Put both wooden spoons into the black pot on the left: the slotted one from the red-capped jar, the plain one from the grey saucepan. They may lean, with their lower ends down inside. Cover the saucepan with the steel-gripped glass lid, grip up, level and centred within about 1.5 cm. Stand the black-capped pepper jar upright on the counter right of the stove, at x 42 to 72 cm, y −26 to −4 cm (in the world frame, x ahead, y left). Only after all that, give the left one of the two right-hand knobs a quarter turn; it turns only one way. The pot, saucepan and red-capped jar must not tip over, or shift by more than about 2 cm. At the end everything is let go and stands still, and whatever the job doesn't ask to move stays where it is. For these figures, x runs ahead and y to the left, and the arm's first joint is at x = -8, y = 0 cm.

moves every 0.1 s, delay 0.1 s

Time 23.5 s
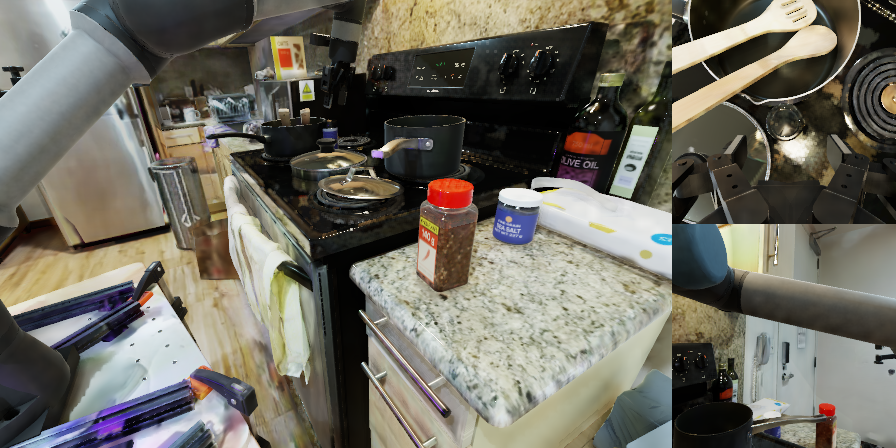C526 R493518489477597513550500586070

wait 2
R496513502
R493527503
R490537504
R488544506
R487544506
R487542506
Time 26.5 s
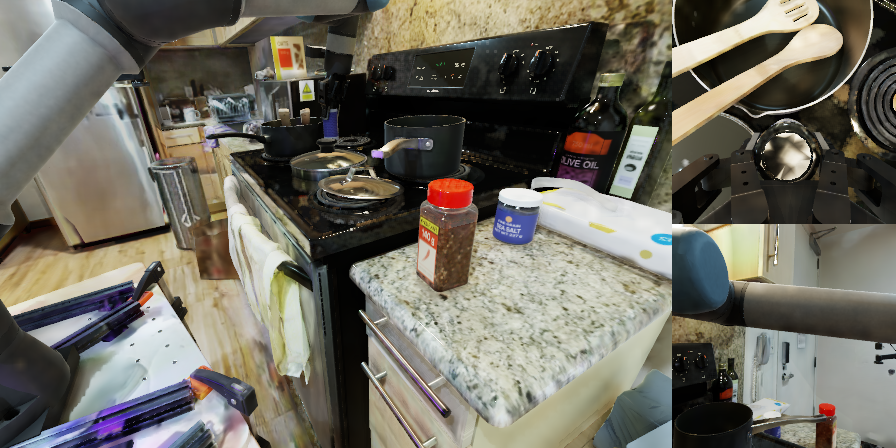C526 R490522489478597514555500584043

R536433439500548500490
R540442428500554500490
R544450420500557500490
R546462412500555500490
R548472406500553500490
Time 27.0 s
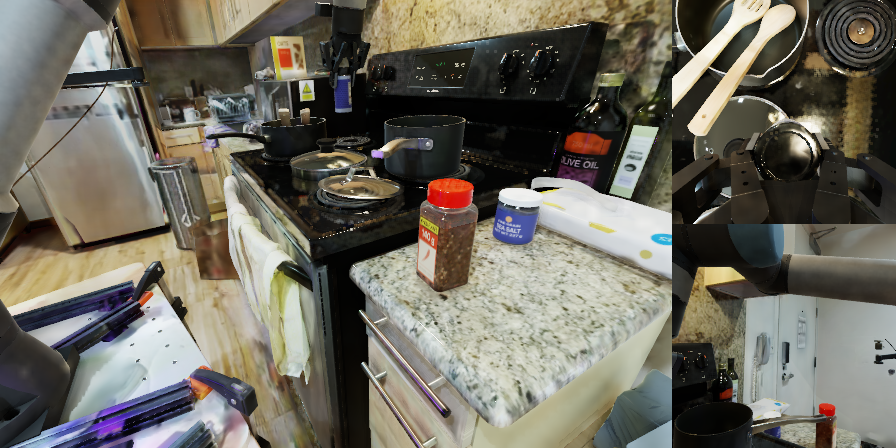C526 R501502471487597522587501549043

R549483402500549500490
R549491400500546500490
R549497398500543500490
R548500397500542500490
R548501397500541500490
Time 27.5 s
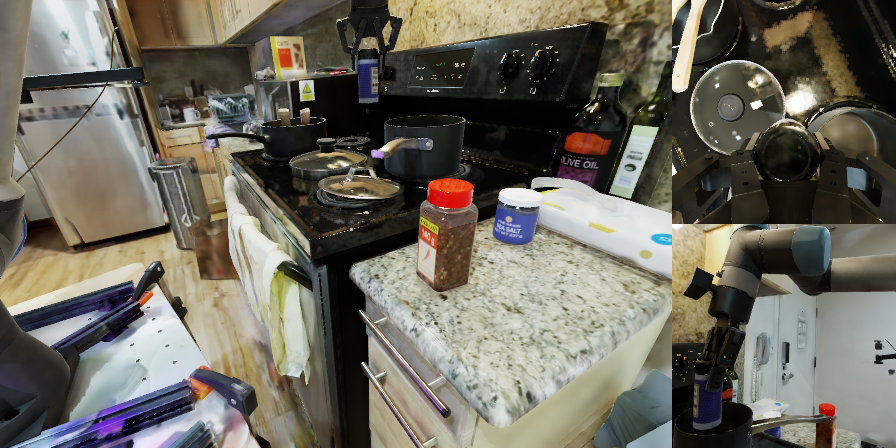C526 R516496442500597525600501500043

R548502397500541500490
R548502397500540500490
R548503396500540500490
R548503396500540500490
R548503396500540500490
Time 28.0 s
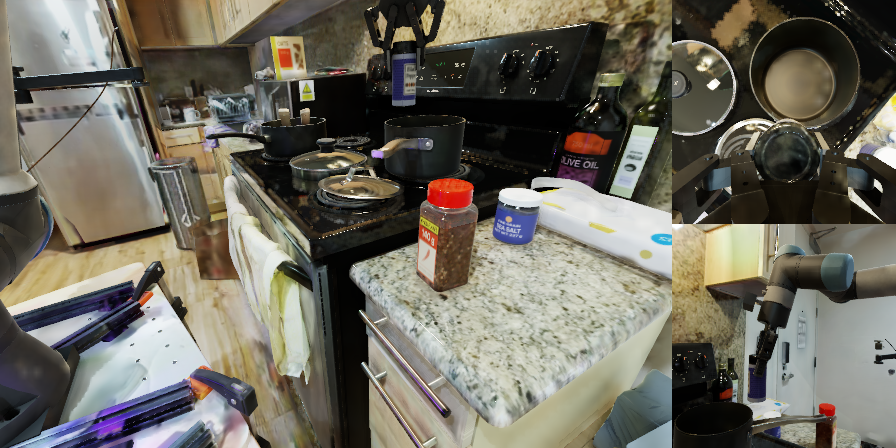C526 R530496412510597523591501458043

R548503396500540500490
R548503396500540500490
R548503396500540500490
R548504396500540500490
R547511398500539500490
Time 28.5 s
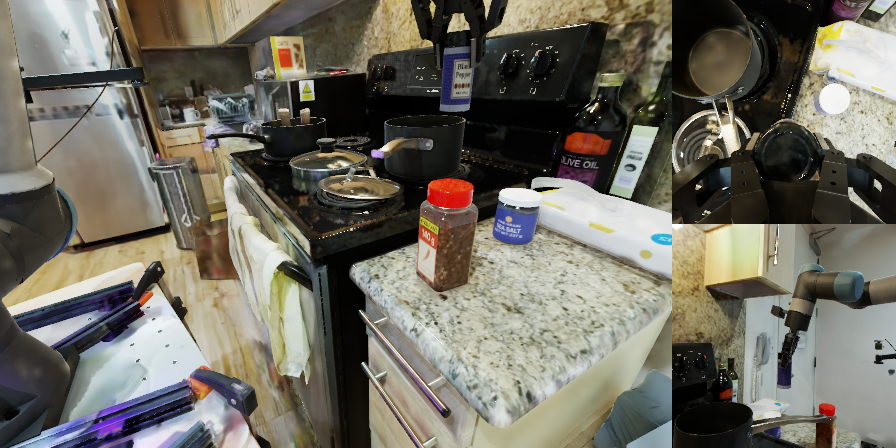C526 R545497381518597517566501425043

R546518400500538500490
R543534407499535500490
R541548414499532500490
R535564429499527500490
R530576441500522500490
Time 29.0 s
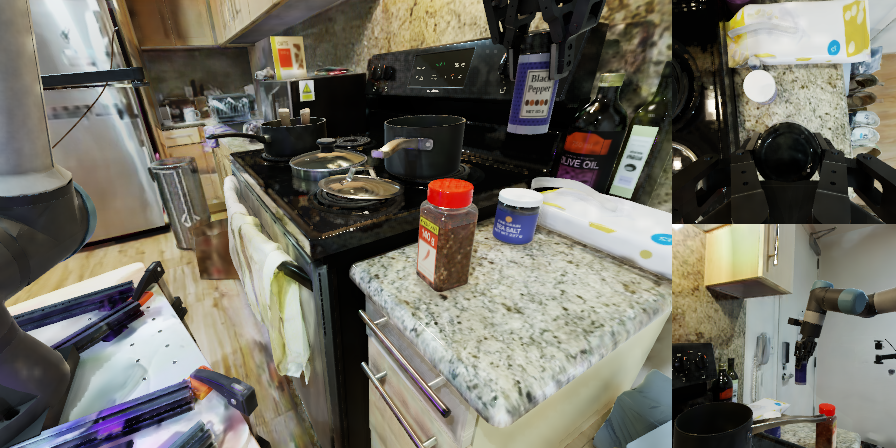C526 R558503353524597509534500406043

R523586457500515500490
R518593469500510501490
R513593479500506501490
R509591486500504501490
R506575491
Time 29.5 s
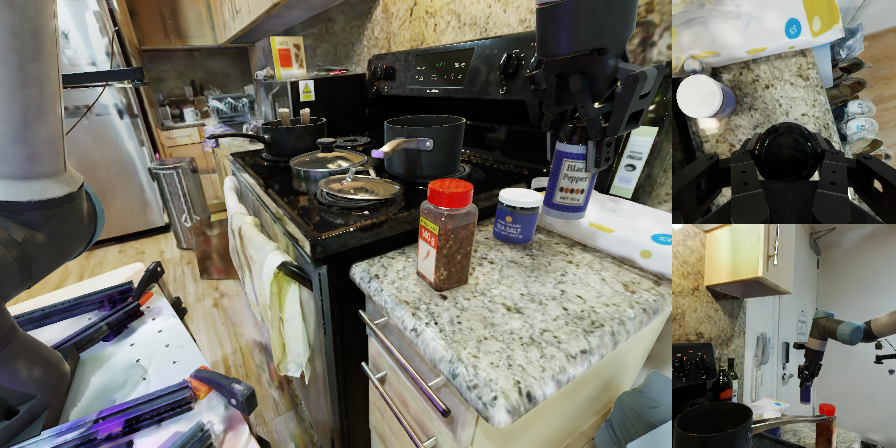C526 R565527341525597505519500402043

R504559494
R502540495
R501525496
R501516497
R500510497
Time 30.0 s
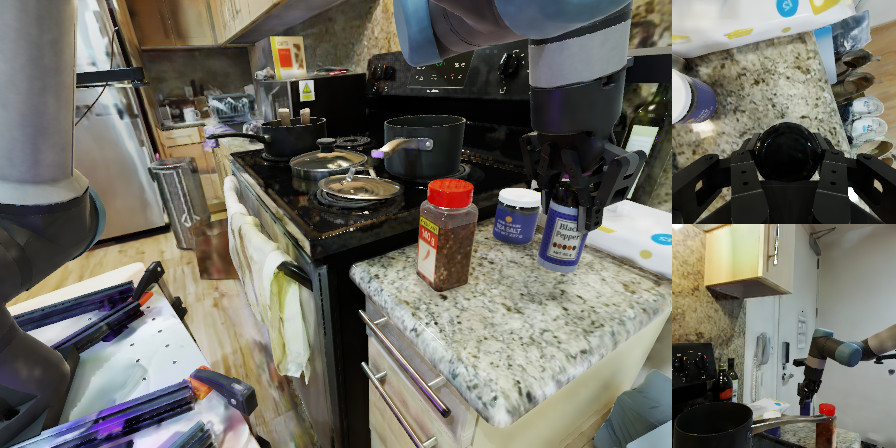C526 R566543340525597505517500401043

R500507497
R500505498
R500503498
hold
hold
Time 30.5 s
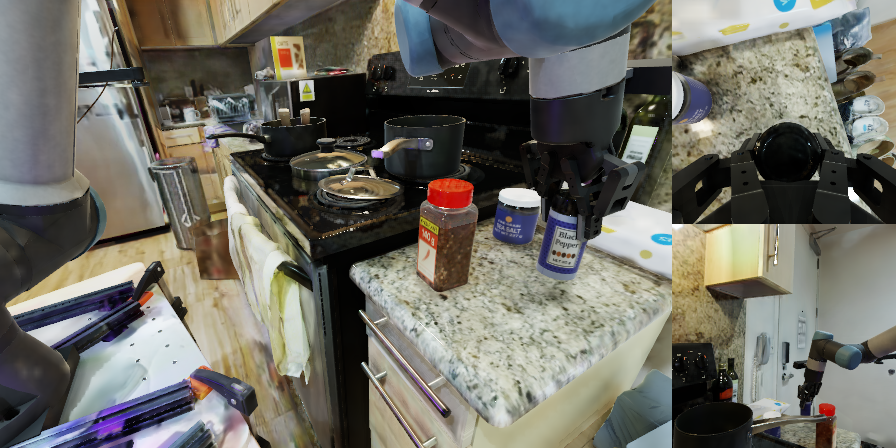C526 R566545339525597505517500401043

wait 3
R500506501
R500512501
R500516501
R500518501
R500516501
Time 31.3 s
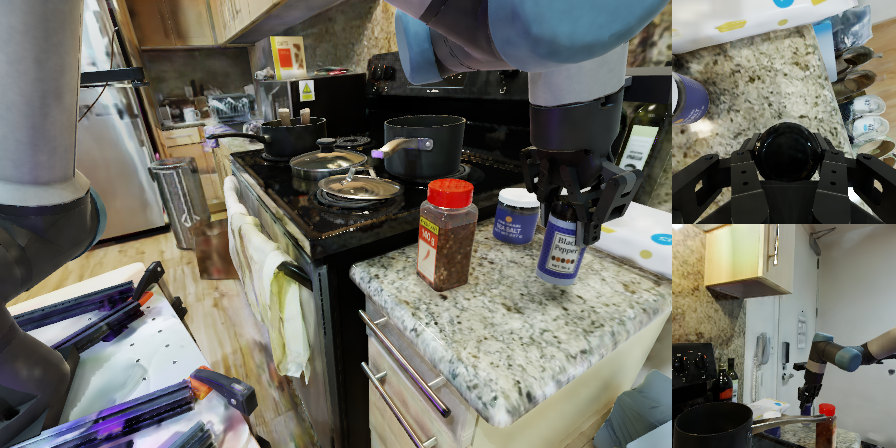C526 R566547339525597505517500401043

R500514501
R500510501
R500506501
R500504501
R500503501
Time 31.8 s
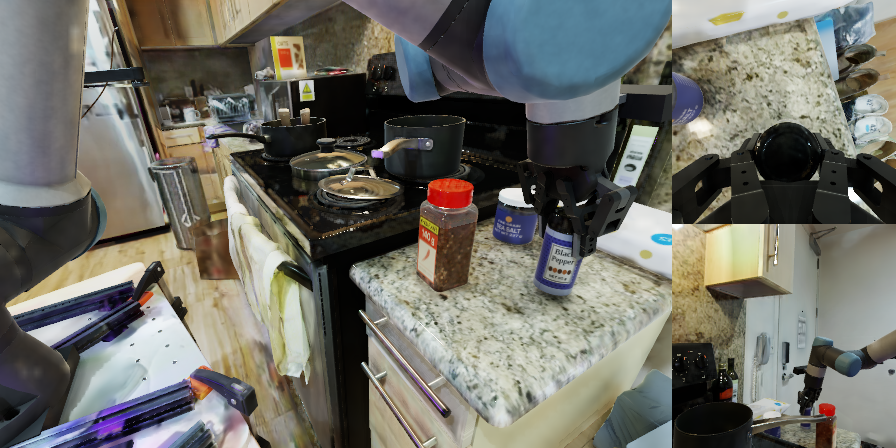C526 R566550339525597505517500401043

R500502501500499500527
R500501501500499500527
R500501501500499500527
R500500501500500500527
R500500501500500500526
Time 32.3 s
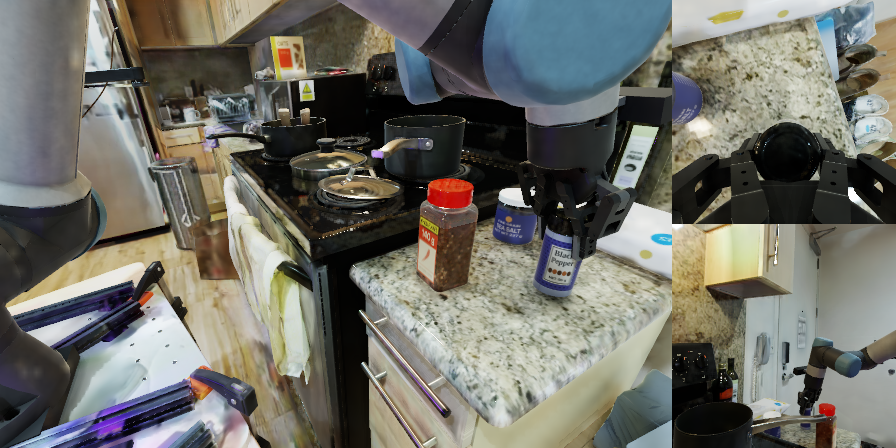C526 R566551339525597505517500401051

R499500501500500500511
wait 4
R499484499
R498469498
R497446498
R496427497
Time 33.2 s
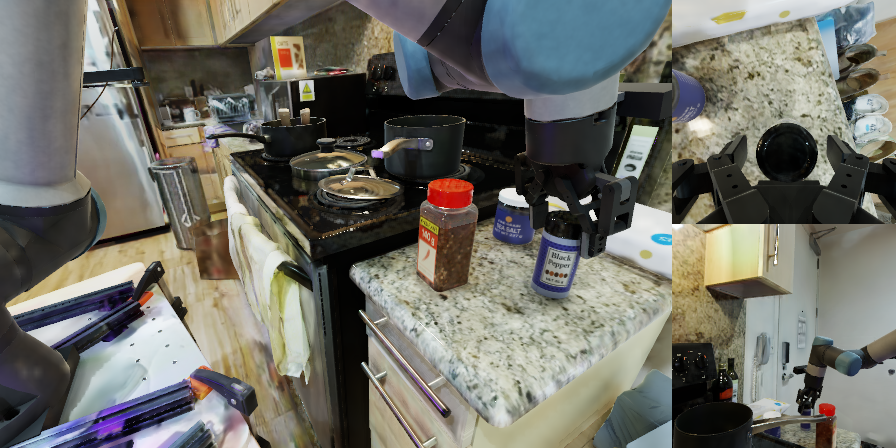C526 R566549339524597505517500402070

R490414501
R485407505500498499500
R472412519500496499500
R461419532500494499500
R448439548500491499500
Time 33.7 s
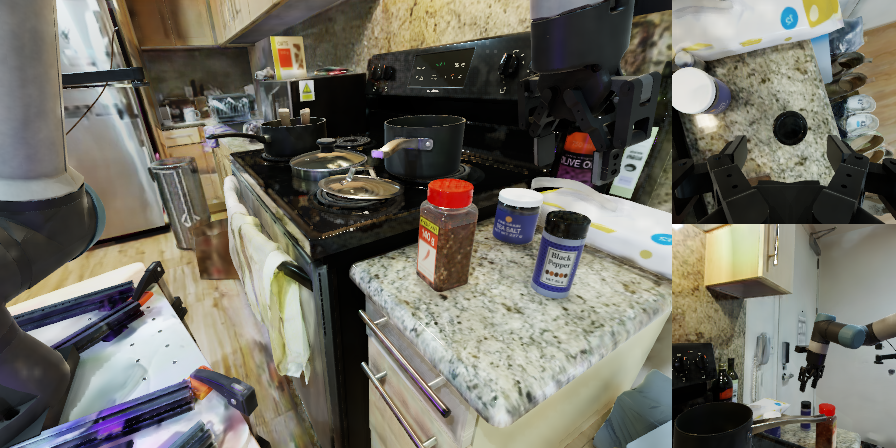C526 R562525341524597505518500402070

R439456560501490499500
R433473568501488500500
R429485572501488500500
R427492575500487500500
R426495576500487500500
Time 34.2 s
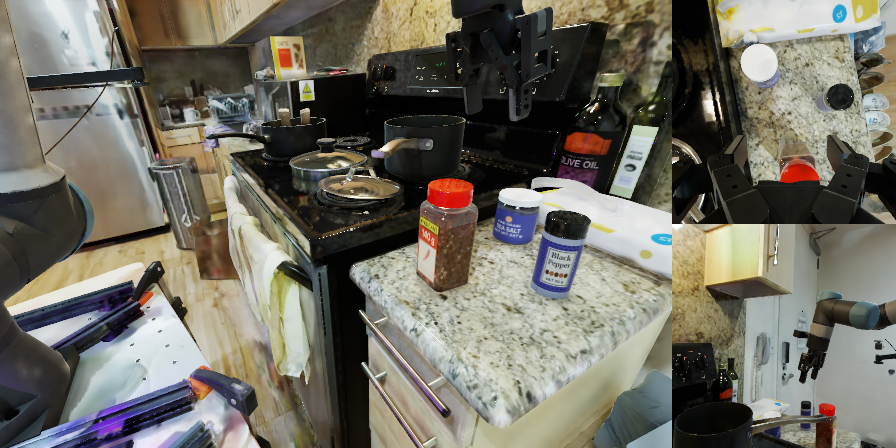C526 R544513358524597508529501404070

R426498576500487499500
R426499575500488499500
R428504574500489499492
R430509573500490500492
R434516570500492500479
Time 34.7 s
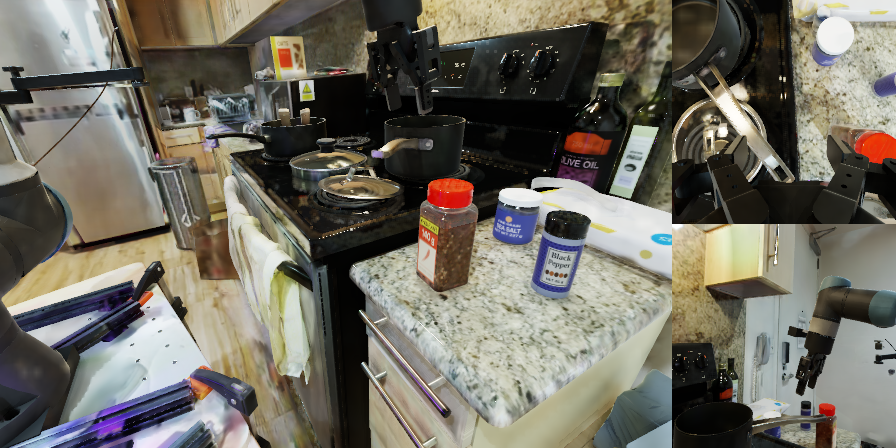C526 R522513382523597511541501409070

R437522567500494500479
R449523555500496500477
R459522544500498499480
R473515529500499499488
R484510517500499500493
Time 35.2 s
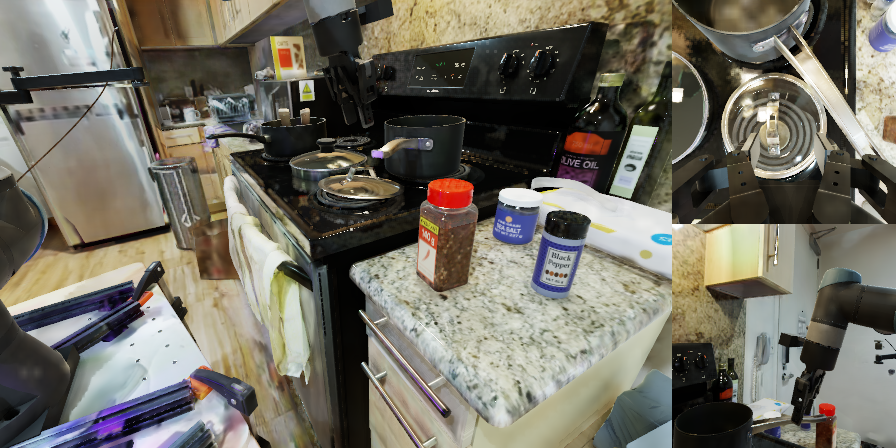C526 R506518399522597513546501411049

R492506509
R496503504
R499502501
hold
hold
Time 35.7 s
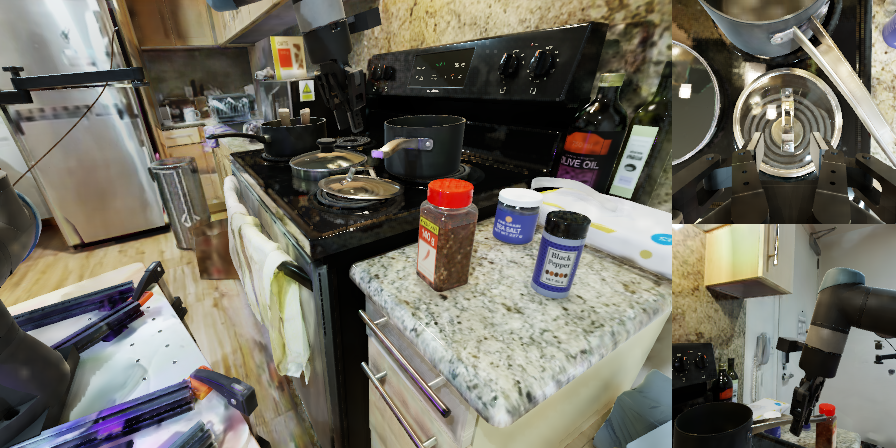C526 R502520403522597513547501412042

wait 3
R504515501
R507530502
R511544504
R513554505
R513554505
R512551505
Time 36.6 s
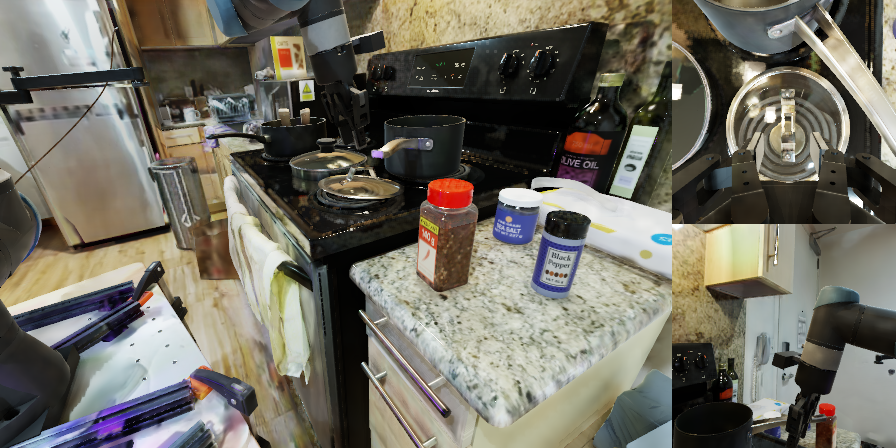C526 R504530404522597513547501412042

R510541504
R508533503
R506522502
R504514501
R503507500500500499460
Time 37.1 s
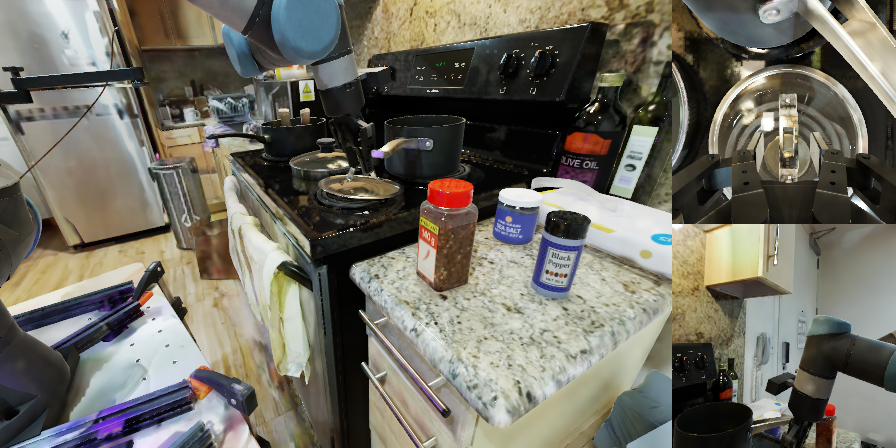C526 R506542406522597513547501412042

R502503500500500499460
R501501499500500499460
hold
R501500499500500500468
R501499499500500500484
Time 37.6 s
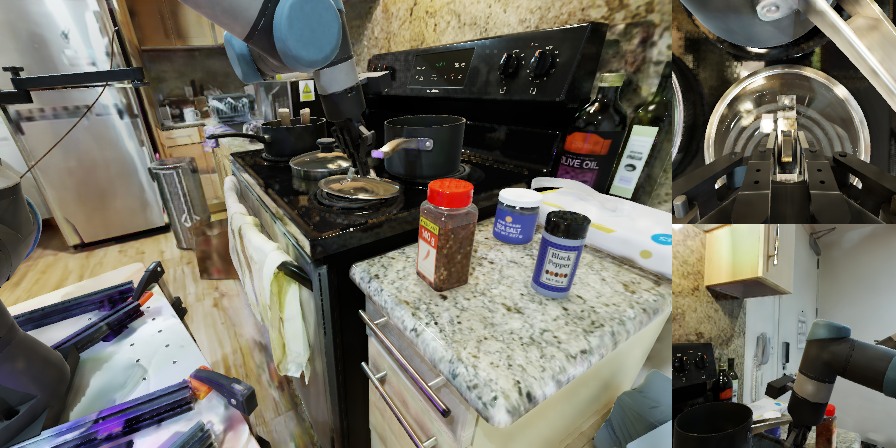C526 R507543406523597513547501412016

R500499499500500500484
R500499499500500500484
R494488500
R488476501
R476464503
R466454506
R467439506501500497490
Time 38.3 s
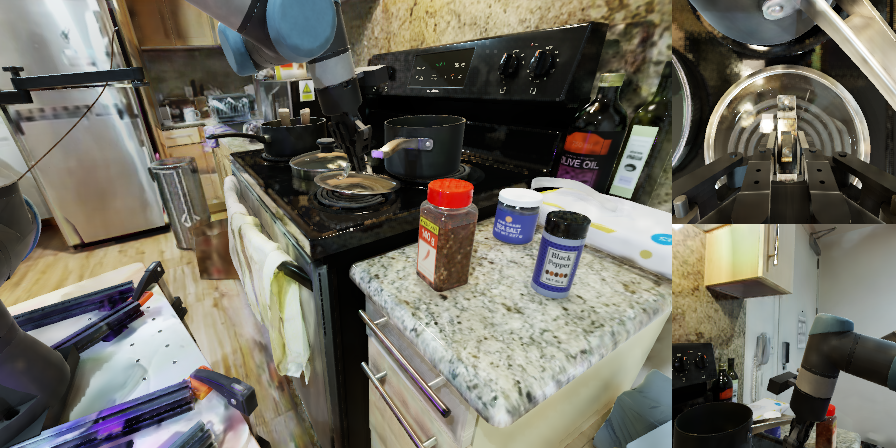C526 R504540406522597513547501412016

R471427506502500495490
R483417506503500493490
R493410506504500491490
R515416514504499491490
R534425522504499492490
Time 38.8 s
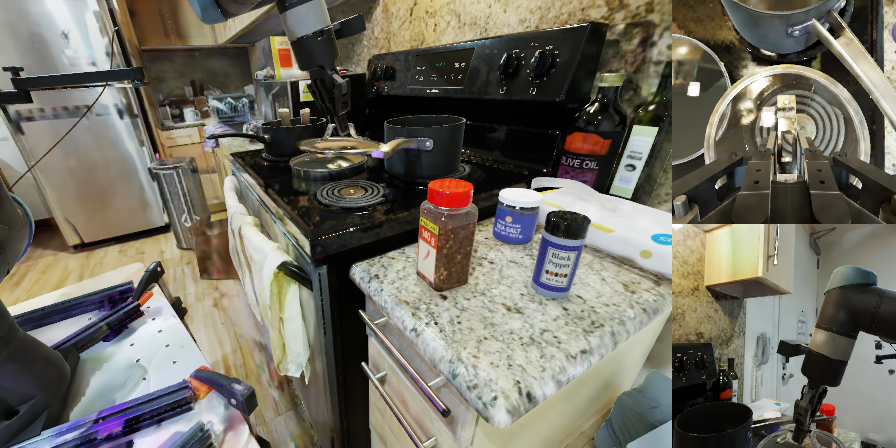C526 R497519407526595514548500412016

R554447533503499494490
R569468540502500496490
R578486545501500497490
R584497548
R586504549
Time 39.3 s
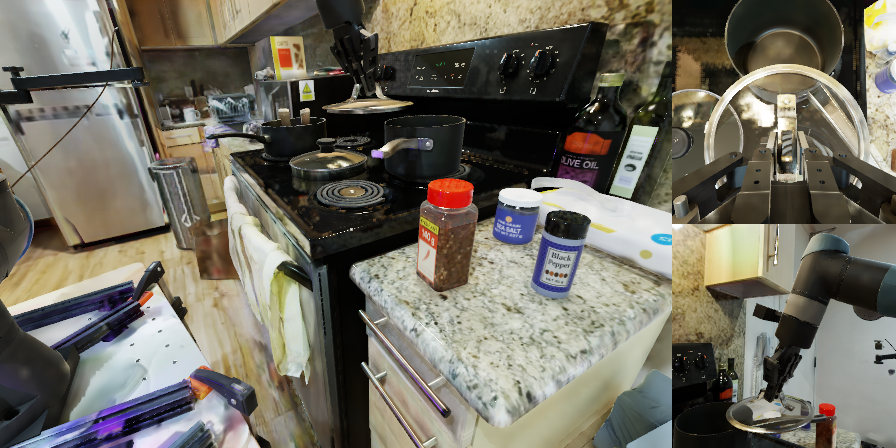C526 R511505415531593517548500412016

R586507549
R577507543
R567506538
R549504527
R534502519
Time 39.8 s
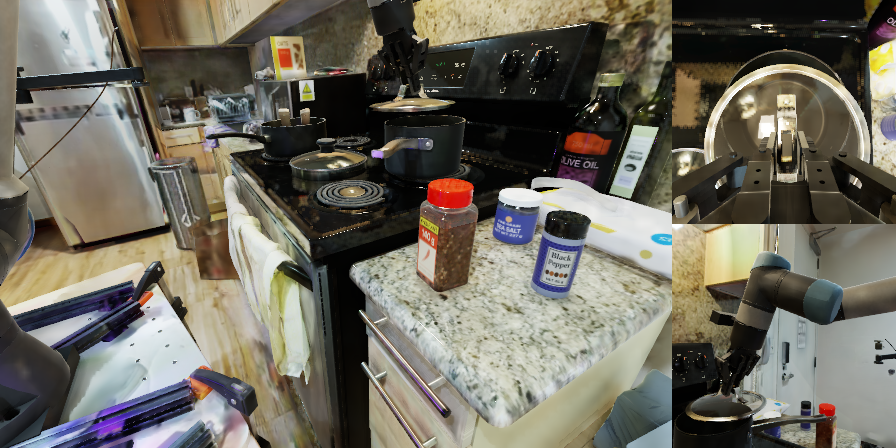C526 R537507430532593517548499412016

R520500511
R511499506
R506498503
R503497501
R502497501
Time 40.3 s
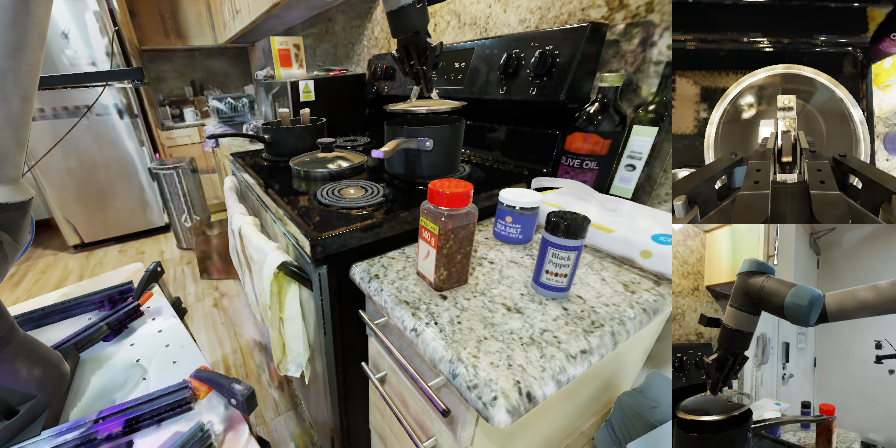C526 R543508434532593517548499412016

R502497500
R501498500
hold
hold
hold
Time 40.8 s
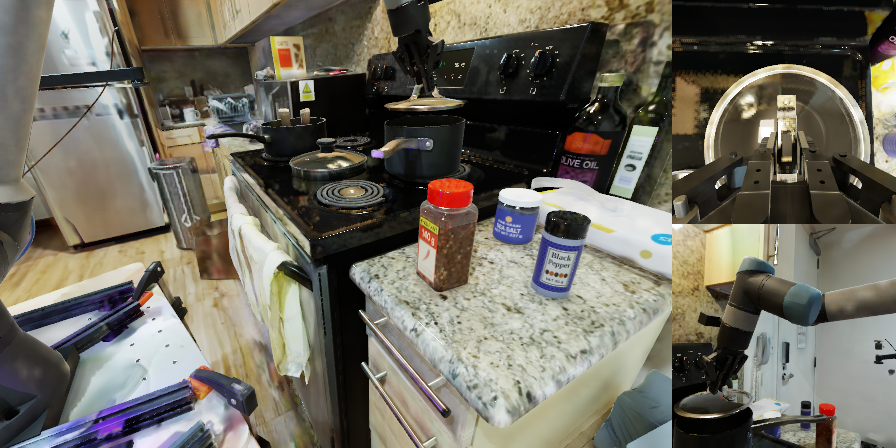C526 R544508434532593517548499412016

hold
R499508501
R499516501
R499521501
R499523501
R499520501
R499517501
R499512501
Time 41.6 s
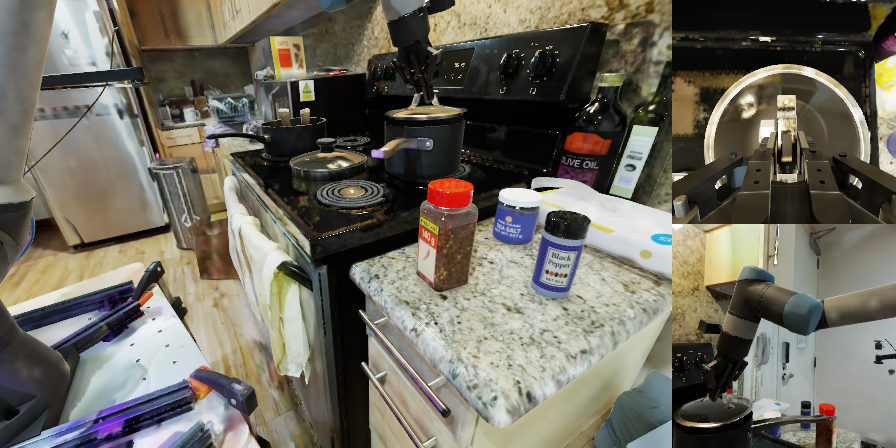C526 R544513434533593517548499412016

R499509501
R498506501
R498505501
R498504501500499500529
R499503501500499500529
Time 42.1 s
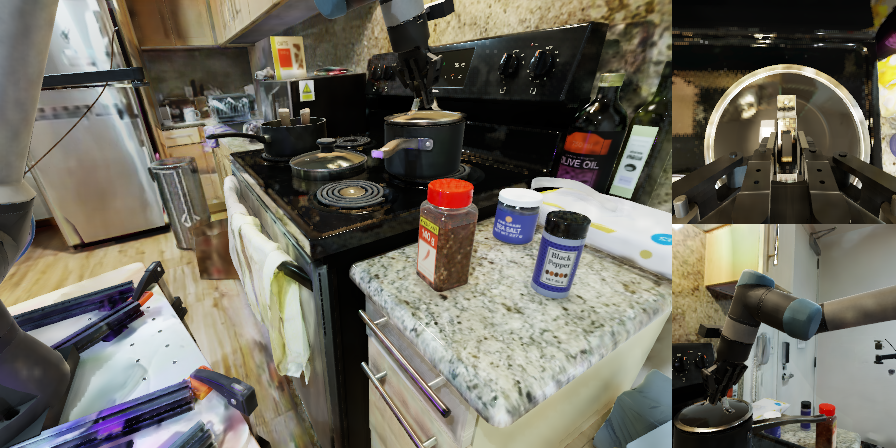C526 R544515434533593517548499412016

R499502501500499500529
R499501501500500500529
R499500501500500500524
R499500501500500501509
hold
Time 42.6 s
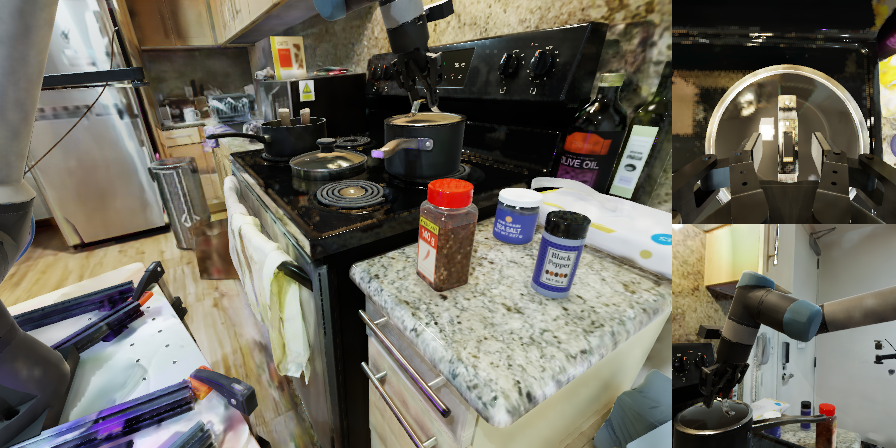C526 R544515434533593517548499412045

hold
hold
hold
hold
hold
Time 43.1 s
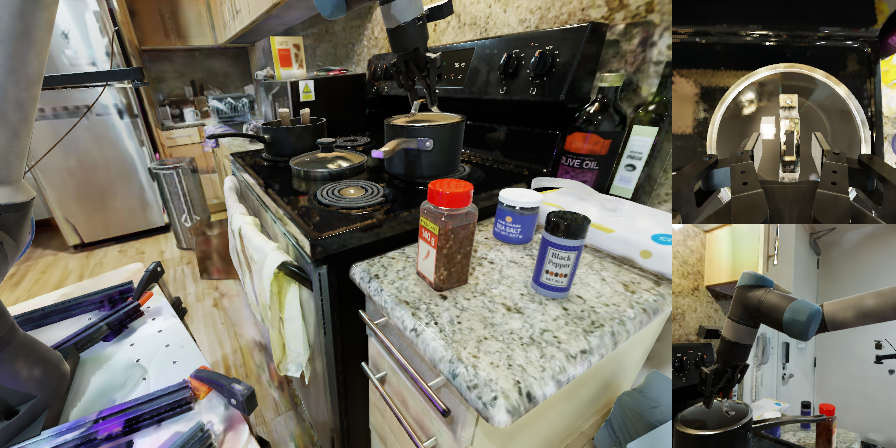C526 R544515434532593517548500413045

hold
R501485500
R502469500501500499500
R511453502503500494500
R519439504506501489500
R538440508511501480493
